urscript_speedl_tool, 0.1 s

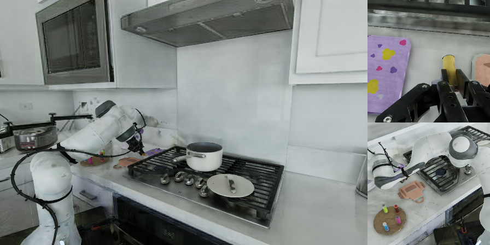R -298 428 1260, 68 68 -28, -42 5 -91, 14. Camera 465, 0 17 99, 100 1 0

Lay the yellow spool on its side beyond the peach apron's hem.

speedl(in_tool([-0.007, -0.001, 0.006, 0.00, 0.00, 0.00]), a=5)
rq_move(254)
